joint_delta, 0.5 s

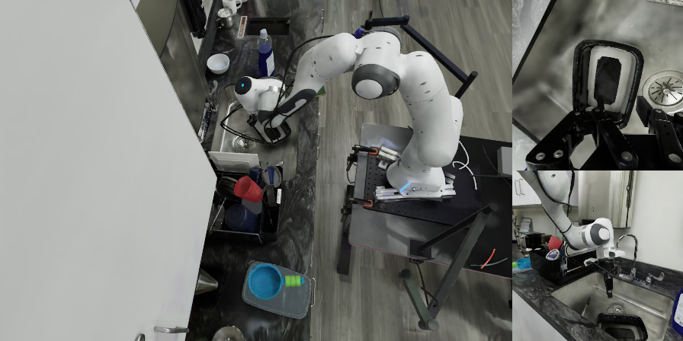R joints -9 35 1 -102 -24 131 49, 623 -143 182, -10 -28 -95, 66 70 -28, 45. Camera 352 660 1324, 19 -42 -88, -97 -24 -10

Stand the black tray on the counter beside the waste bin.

R519631478633492502548499
